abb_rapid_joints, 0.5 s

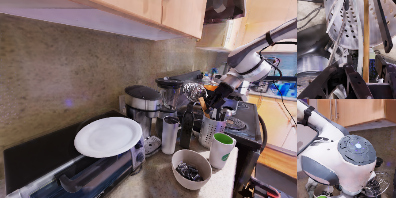R joints 35 -12 -69 -135 34 126 -94, 475 -169 209, 35 51 -78, -65 74 19, 39. Camera 318 493 486, 62 -71 -34, -75 -66 2
MoveAbsJ [35.4,-12.4,-68.7,-134.7,34.4,126.3,-94.4], vmax, fine, tool0;
g_MoveTo 38.8;

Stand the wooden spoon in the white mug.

MoveAbsJ [35.4,-12.7,-68.7,-134.8,34.3,126.4,-94.4], vmax, fine, tool0;
g_MoveTo 0.2;
